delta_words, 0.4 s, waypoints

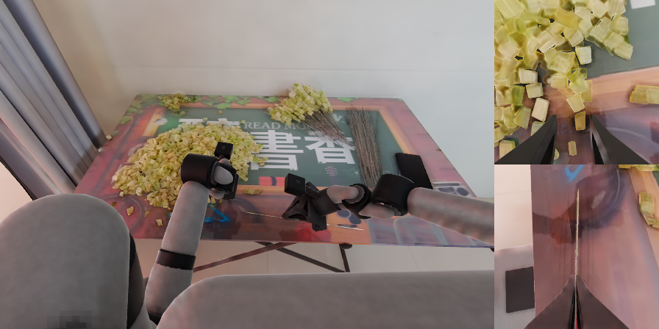R 104 540 335, -70 71 10, 14 0 99, 1. L -67 553 433, 7 86 50, 98 3 -19, 28. Base. Camera 586, 0 72 69, 100 0 0

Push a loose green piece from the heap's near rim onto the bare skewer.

R right 14 away 4 tipaway 0 close 1 L right 4 down 10 ccw 1 open 1 B500500500
